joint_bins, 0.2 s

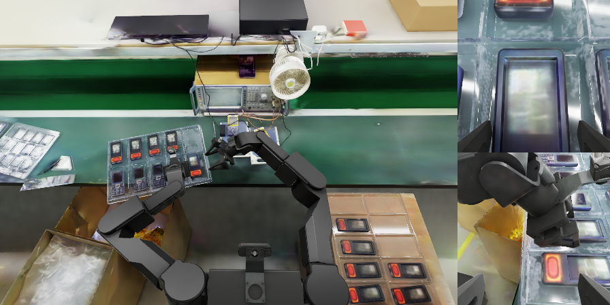R joints -86 3 73 -50 -91 58 47, 488 165 900, -23 85 -48, 97 26 1, 70. L joints 70 -53 -72 108 66 66 -64, 522 323 779, 62 16 -77, 24 -97 0, 64. Camera -123 48 1860, 56 3 -83, 2 -100 -3

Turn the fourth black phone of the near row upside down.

128 128 128 128 128 128 128 179 128 128 127 128 128 128 127 159
